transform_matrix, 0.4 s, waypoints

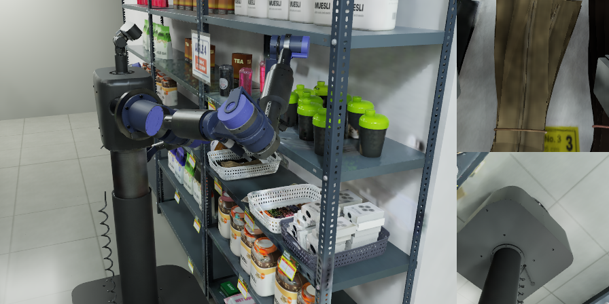R 281 -543 427, -2 2 -100, -70 -72 -1, 90. L 591 309 63, 73 12 -67, 11 -99 -6, 62. Camera -294 -1656 876, 35 87 -34, 93 -37 0
right matrix: 0.717 -0.697 -0.016 0.281 -0.697 -0.717 0.025 -0.543 -0.029 -0.007 -1.000 0.427; gripper: 0.090
left matrix: 0.673 0.105 0.732 0.591 0.030 -0.993 0.115 0.309 0.739 -0.056 -0.672 0.063; gripper: 0.062

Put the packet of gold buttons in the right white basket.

right matrix: 0.717 -0.697 -0.015 0.281 -0.697 -0.717 0.025 -0.543 -0.028 -0.007 -1.000 0.428
left matrix: 0.518 0.085 0.851 0.567 0.040 -0.996 0.075 0.281 0.855 -0.005 -0.519 0.142; gripper: 0.090
